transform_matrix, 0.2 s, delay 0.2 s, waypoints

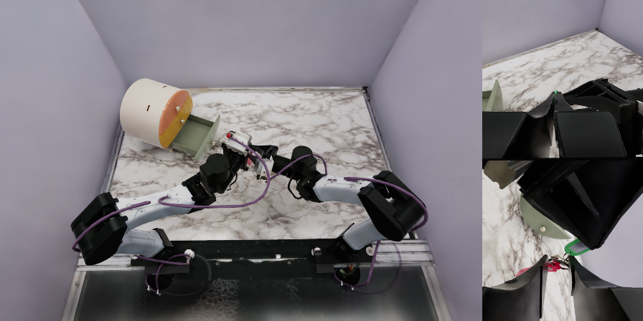R 298 3 191, 40 92 -5, 58 -20 79, 29. L 289 16 252, 87 -50 -1, -50 -87 -1, 2. Camera -173 44 954, 50 -1 -87, -2 -100 0
right matrix: -0.714 0.578 0.395 0.298 0.342 -0.205 0.917 0.003 0.611 0.790 -0.052 0.191; gripper: 0.029
left matrix: 0.009 -0.501 0.865 0.289 -0.012 -0.865 -0.501 0.016 1.000 -0.006 -0.014 0.252; gripper: 0.002

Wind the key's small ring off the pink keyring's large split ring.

right matrix: -0.725 0.595 0.348 0.292 0.307 -0.173 0.936 0.008 0.617 0.785 -0.058 0.190; gripper: 0.019
left matrix: 0.011 -0.491 0.871 0.289 -0.014 -0.871 -0.491 0.016 1.000 -0.007 -0.017 0.250; gripper: 0.000
